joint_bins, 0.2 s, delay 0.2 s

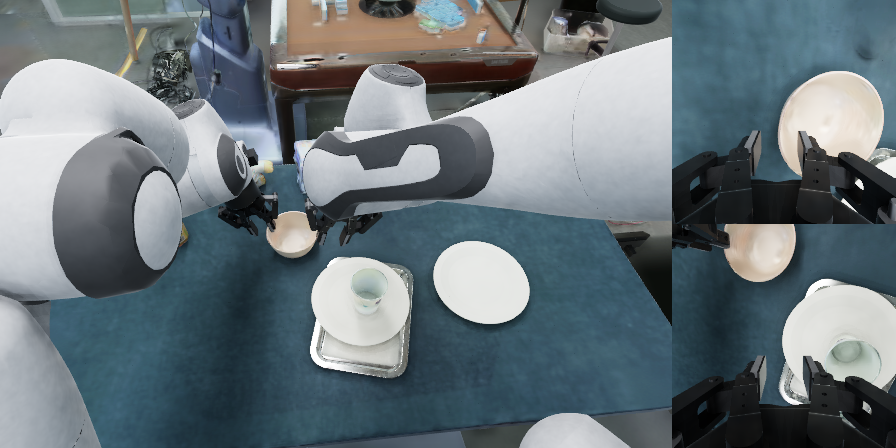R joints 120 -7 -95 -133 10 139 -30, 466 8 214, -1 24 -97, 5 -97 -24, 32. L joints -2 26 -3 -117 -20 143 -37, 597 162 86, 1 -24 -97, 6 -97 24, 32. Camera 23 26 813, 62 -3 -79, -6 -100 -1

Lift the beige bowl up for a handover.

128 128 128 128 128 128 128 96 127 134 127 129 127 132 129 96
